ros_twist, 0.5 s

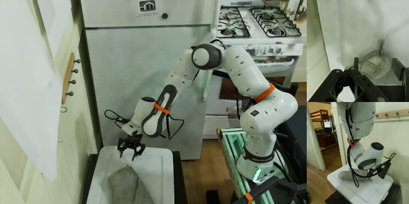R 570 -187 220, 35 27 -89, -94 9 -34, 62. Camera 508 821 1460, -6 -76 -65, -100 8 0

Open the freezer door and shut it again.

twist: {linear: {x: -0.001, y: 0.001, z: 0.003}, angular: {x: 0.01, y: 0.00, z: 0.00}}
gripper: {position: 0.062}
